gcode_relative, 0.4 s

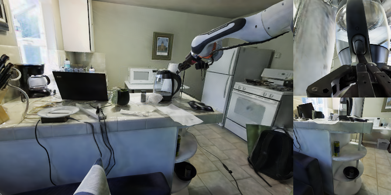R 812 -53 236, 69 15 -71, -21 98 0, 1. Camera 44 669 337, 82 -50 -28, -51 -86 5

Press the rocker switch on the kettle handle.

G91 G1 X0.2 Y0.6 Z0.3 A0.0 B0.0 C0.0 S0.4
